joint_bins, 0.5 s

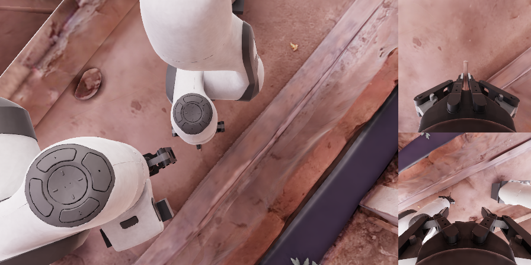R joints 0 -41 -1 -154 0 113 45, 161 -86 313, -1 1 -100, -49 -87 0, 85. L joints -8 21 6 -158 -6 179 127, 188 56 -25, 3 1 -100, 75 66 3, 9. Camera 244 -14 961, -6 7 -100, 81 58 -1

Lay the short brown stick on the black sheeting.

128 128 128 128 128 128 128 255 128 128 128 128 128 128 128 0
